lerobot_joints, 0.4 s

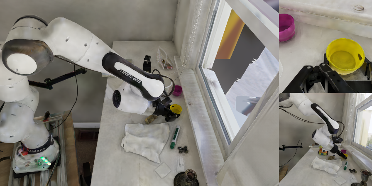R joints -13 12 7 -122 146 169 28, 655 -95 15, 82 3 -57, 3 -100 -1, 54. Camera 300 -603 742, 22 67 -71, 95 -32 0
{"j1.pos": -13.4, "j2.pos": 12.1, "j3.pos": 6.6, "j4.pos": -121.8, "j5.pos": 146.4, "j6.pos": 168.5, "j7.pos": 27.9, "grip.pos": 62}

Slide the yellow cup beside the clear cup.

{"j1.pos": -13.1, "j2.pos": 10.5, "j3.pos": 6.2, "j4.pos": -124.0, "j5.pos": 146.6, "j6.pos": 167.8, "j7.pos": 27.2, "grip.pos": 16}
